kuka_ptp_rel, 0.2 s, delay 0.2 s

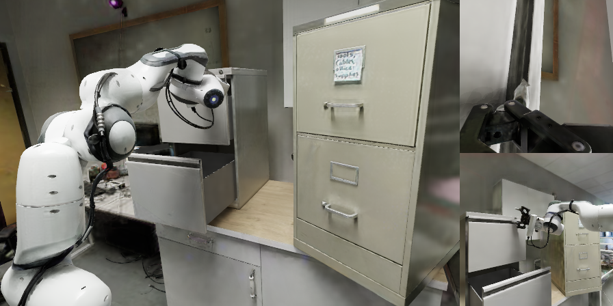R joints 6 10 2 -77 115 139 -36, 753 195 678, 66 68 33, -43 -3 90, 89. Camera -171 -562 602, 80 54 -24, 55 -83 -6

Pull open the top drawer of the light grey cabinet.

PTP_REL {A1 0.18, A2 -4.66, A3 -0.21, A4 -5.20, A5 0.50, A6 -0.13, A7 -0.53}
GRIP(88.2)
